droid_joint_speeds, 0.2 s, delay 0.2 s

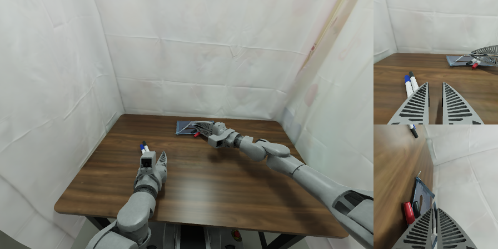R joints -52 -35 -33 -74 -46 27 -1, 527 -38 58, 71 69 -17, 25 -1 97, 8. L joints 109 11 18 -137 -5 27 22, 329 144 48, 93 0 -36, 0 -100 0, 31. Base. Camera -112 24 567, 78 -1 -62, -1 -100 0

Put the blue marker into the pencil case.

[0.00, 0.00, 0.00, 0.00, 0.00, 0.00, 0.00, 0.98, 0.12, -0.09, 0.06, 0.04, 0.08, -0.20, 0.20, 0.73, 0.000, 0.000, 0.00]
